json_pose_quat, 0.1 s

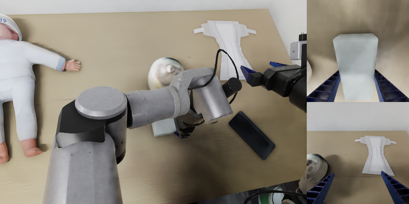R 437 -219 244, 81 13 -57, 16 -99 1, 103. L 316 1 28, 0 0 -100, -99 -13 0, 66. Camera 152 199 709, 34 -18 -93, -7 -98 16
{"right": {"position": [0.437, -0.219, 0.244], "rotation": [0.034, -0.884, -0.071, -0.460], "gripper": 0.103}, "left": {"position": [0.316, 0.001, 0.028], "rotation": [0.001, 0.752, -0.659, 0.001], "gripper": 0.066}}

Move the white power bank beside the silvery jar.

{"right": {"position": [0.428, -0.224, 0.236], "rotation": [0.031, -0.895, -0.087, -0.437]}, "left": {"position": [0.316, 0.001, 0.027], "rotation": [0.001, 0.750, -0.662, 0.000], "gripper": 0.103}}
